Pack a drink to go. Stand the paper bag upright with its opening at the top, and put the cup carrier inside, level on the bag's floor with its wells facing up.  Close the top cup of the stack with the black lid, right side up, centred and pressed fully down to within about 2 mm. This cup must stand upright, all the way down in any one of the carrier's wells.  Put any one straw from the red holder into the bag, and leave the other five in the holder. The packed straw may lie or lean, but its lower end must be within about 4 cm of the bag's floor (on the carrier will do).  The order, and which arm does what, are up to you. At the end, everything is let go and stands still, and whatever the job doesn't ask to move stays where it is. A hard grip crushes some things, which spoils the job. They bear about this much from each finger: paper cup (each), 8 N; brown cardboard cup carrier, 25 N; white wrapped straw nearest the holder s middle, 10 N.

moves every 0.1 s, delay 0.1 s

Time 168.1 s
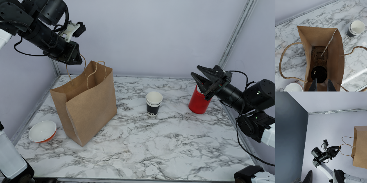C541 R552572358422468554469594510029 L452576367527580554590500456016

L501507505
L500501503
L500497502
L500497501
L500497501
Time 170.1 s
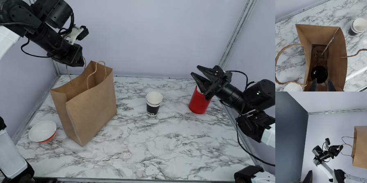C541 R552572358422468554469594510029 L453578369525581553590500457016

done
